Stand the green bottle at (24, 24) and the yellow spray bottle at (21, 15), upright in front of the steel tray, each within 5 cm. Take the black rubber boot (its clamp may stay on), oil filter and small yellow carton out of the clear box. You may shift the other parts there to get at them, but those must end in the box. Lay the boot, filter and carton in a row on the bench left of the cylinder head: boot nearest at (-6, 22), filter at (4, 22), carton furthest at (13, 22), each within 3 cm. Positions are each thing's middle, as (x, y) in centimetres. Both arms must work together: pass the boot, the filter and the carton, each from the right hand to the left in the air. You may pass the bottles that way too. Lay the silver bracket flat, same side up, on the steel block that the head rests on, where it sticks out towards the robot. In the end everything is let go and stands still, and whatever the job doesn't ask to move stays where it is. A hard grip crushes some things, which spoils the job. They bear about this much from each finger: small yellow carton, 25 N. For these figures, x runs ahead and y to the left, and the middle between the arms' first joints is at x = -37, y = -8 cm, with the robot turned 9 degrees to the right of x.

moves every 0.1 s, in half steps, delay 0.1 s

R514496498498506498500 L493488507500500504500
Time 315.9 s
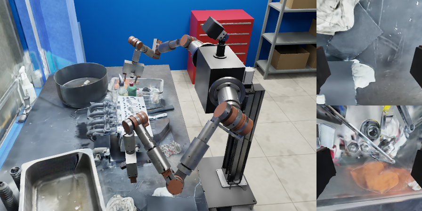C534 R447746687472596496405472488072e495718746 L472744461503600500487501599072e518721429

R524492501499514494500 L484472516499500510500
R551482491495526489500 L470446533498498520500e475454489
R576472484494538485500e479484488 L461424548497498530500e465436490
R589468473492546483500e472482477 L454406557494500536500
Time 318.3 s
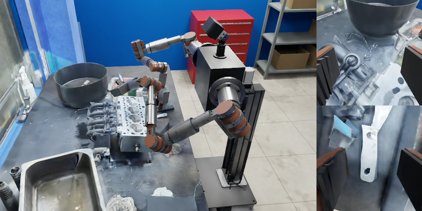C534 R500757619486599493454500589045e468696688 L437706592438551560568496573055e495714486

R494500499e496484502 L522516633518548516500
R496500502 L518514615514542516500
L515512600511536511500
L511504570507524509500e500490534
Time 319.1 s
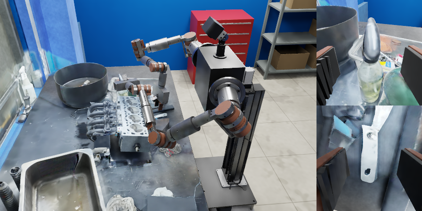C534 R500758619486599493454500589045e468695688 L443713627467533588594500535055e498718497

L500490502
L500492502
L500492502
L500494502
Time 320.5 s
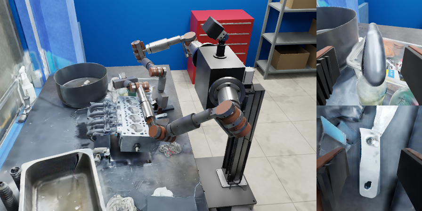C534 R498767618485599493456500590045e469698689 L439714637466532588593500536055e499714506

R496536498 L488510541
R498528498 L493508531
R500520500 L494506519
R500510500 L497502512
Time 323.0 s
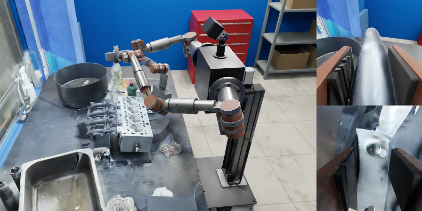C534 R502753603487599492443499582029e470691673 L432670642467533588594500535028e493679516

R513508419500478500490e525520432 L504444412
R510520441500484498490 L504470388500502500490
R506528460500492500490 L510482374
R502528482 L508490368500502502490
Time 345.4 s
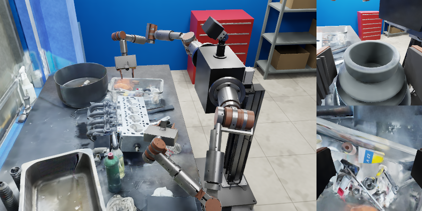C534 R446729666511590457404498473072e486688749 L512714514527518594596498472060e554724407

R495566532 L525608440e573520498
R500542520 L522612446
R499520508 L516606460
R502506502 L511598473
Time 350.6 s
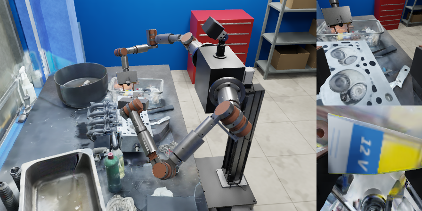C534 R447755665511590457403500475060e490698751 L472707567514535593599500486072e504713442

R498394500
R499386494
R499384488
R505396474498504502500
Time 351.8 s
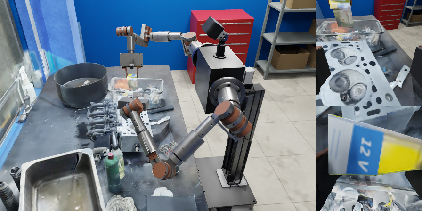C534 R459709632502589454400500495060e473685726 L472707567514535593599500486072e504713442

R547486382498514502500
R547486382498514502500e476502383
R547484380496514502500e483502375
R546486392496512500500
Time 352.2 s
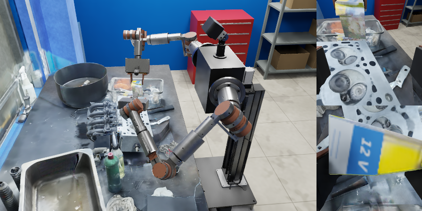C534 R469707606495588453400499508060e467684704 L472707567514535593599500486072e504713442

R540488408498510500500
R527492437500506500500
R518496462500504500500
R508498483
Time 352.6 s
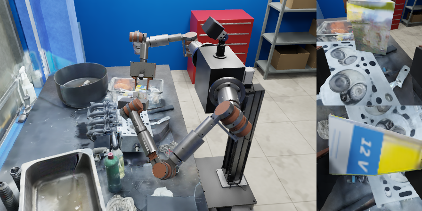C534 R476704589492587452401500516060e466682686 L472707567514535593599500486072e504713442

R502500496
hold
hold
L503504508
L504506519
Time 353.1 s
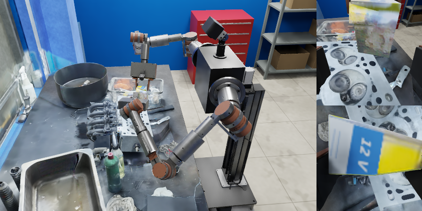C534 R477704588492587452401500516060e466682684 L472707567514535593599500486072e504714443

L510512537498498500500
L514518552
L516518552
L513516548
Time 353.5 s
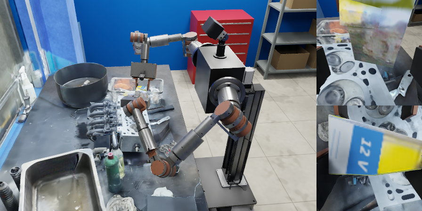C534 R477704588492587452401500516060e466682684 L474710576513535593599500487072e502715447

L510512539
L507510531
L505510525
L504508523
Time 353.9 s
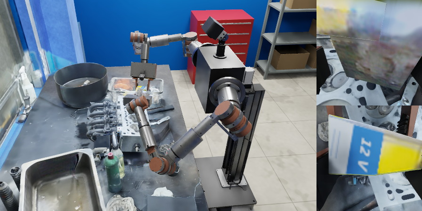C534 R477704588492587452401500516060e466682684 L476713584513535593599500486072e501717453

L502506516
L503504510
L501502506500498500495
L500500502500498500495
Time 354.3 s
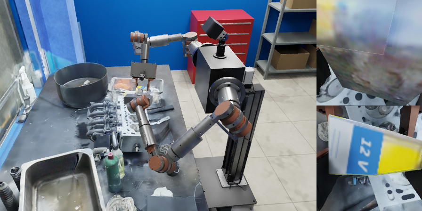C534 R477704588492587452401500516060e466682684 L476714587512535593599500487070e500717455

L500500500500500500495
L500500500500500500495
L500500500500500500495
L500500500500500500495
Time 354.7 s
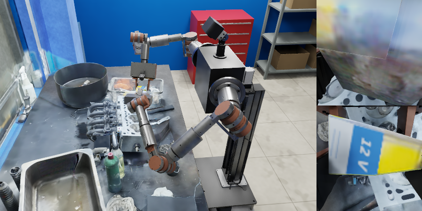C534 R476704588492587452401500516060e466682684 L476714587512535593599500487063e500717455

L500500500500500500495
L500500500500500500495
L500500500500500500495
L500500500500500500508
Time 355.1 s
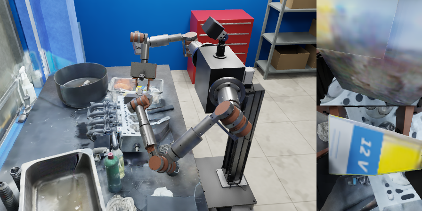C534 R476704588492587452401499516060e466682684 L476714587512535593599500487061e500717455

hold
hold
hold
R500500500500500500514
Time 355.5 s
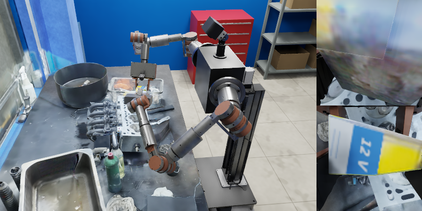C534 R476704588492587452401499516060e466682684 L476714587512535593599500487061e500717455

R500500500500500500512
hold
hold
hold
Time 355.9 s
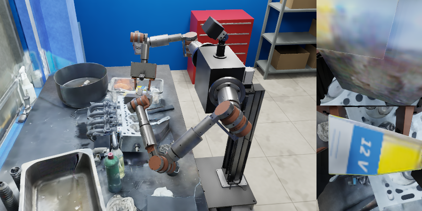C534 R476704588492587452401499516072e466682684 L476714587512535593599500487061e500717455

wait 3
R502490504
R501482508
R502468520500498500500
R501454532
R492460551504488500495 L502500480
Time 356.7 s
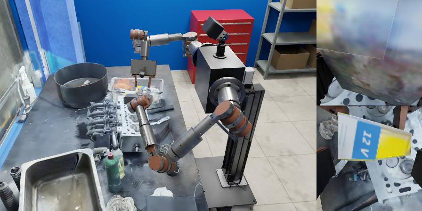C534 R477700591492588453401500516072e466679686 L476714587512535593599500487061e501717454

R485470569510478499495 L504500460
R472494590514466498495 L508500424
R465514603516456498495 L512500393502500500500
R460526610521452496495 L511502377
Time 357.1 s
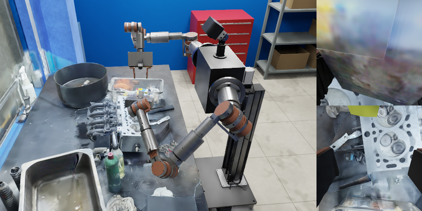C534 R473695608502592460400499492065e465675696 L479713575513534593599500487061e505717445

R456532612523448496495e504510541 L512502373502498498500
R455534614523448494495e504504537 L512500373
R457534614523448494495 L512500371500496500500
R458534612523450496495 L512500371
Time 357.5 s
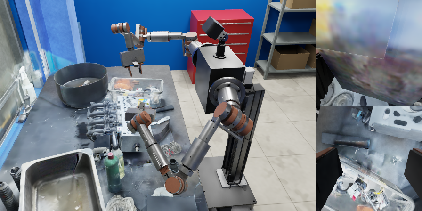C534 R463703633518596481413507452058e466677706 L482713548512533594599499487061e519717424

R458536610523450496495 L510502370502498498500
R463546603518456498495e511480547 L510502374502496498500
R465552597516462498495e514482554 L509506376e582464432
R468566589514470498495 L502518386500490500500e585468441
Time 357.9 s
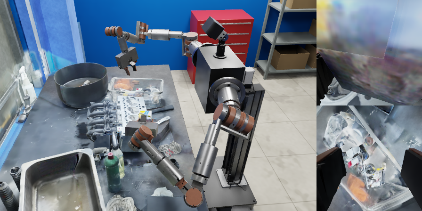C534 R454712657523597504437518425052e468675714 L485712520511531594599500488061e536713408

R474580576510480499495 L496530393502484500500
R481596564508488499495 L490552408500476498500
R486608555504492498495 L480568423500468498500
R491604545502496498495e518532538 L474590439500460498500
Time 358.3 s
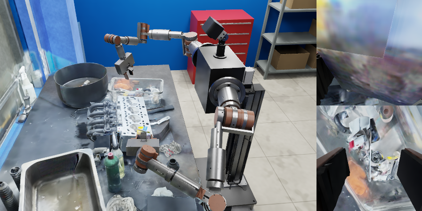C534 R448730672522597514449523418045e471679724 L483721498497530595600500503061e555710399

R494592538502500498495e515528530 L465602450500454498500
R497562526502500498495 L466610458500454498500
R500540514 L465614466500454498500
R499518506 L476608477500466498500
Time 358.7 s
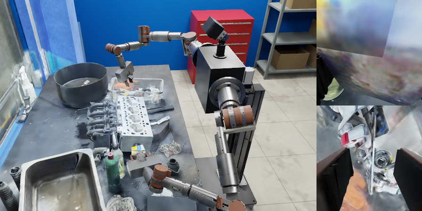C534 R447747678522596515450525417038e474685730 L474742487464531588593501538061e573719400

R500504504 L487600487500478498500
L493582493500488498500
L498568498
L498548500
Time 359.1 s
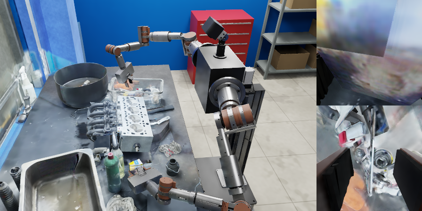C534 R447748679522596515450525417038e474686730 L471762484452532582586500551061e581728406

L500532502
L500518502
L500510500
L500504500502500500514
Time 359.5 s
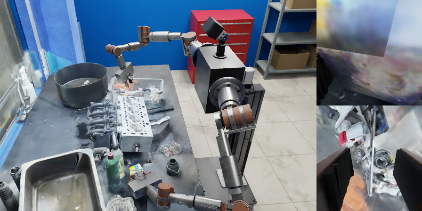C534 R447748679522596515450525417038e474686730 L471769484452532582586500551061e581732408

L500500500502500500510
hold
hold
hold
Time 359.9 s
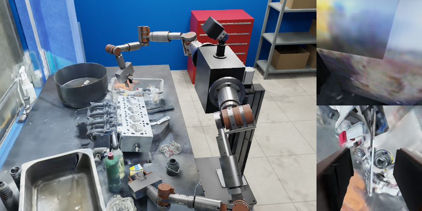C534 R447748679522596515450525417038e474686730 L471769484452531582586499551071e581733409

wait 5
R504510500500500500481 L505498494
R506520503500500500481 L507496487
R511540507500500500495 L515490471
R517556510 L522482460
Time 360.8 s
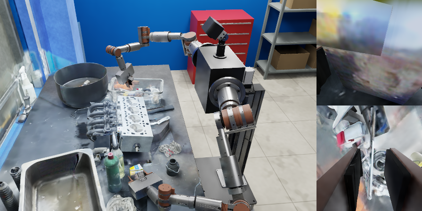C534 R448752679522596515450524417021e475687731 L472768482452530582586499551071e583732409

R517556512 L525462458
R515550512 L524444460
R511538507 L521418476498502500500
R509530507 L519396492498506500500
